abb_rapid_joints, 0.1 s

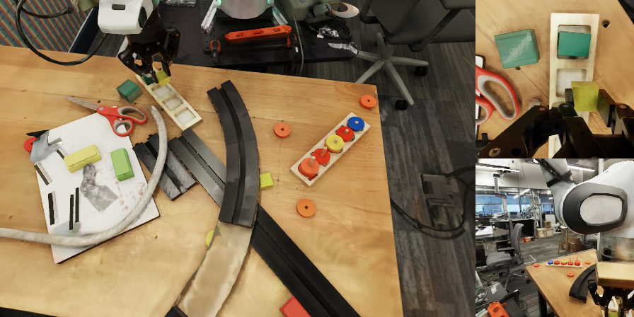R joints -7 -1 -26 -157 1 156 -71, 336 -213 60, 0 1 -100, -60 80 1, 26. Camera 805 -63 535, -45 3 -89, 5 100 0
MoveAbsJ [-6.6,-0.8,-26.2,-156.6,1.5,155.8,-71.4], vmax, fine, tool0;
g_MoveTo 25.5;

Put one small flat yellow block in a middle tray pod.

MoveAbsJ [-6.4,2.3,-26.1,-155.3,4.3,157.7,-73.8], vmax, fine, tool0;
g_MoveTo 0.4;
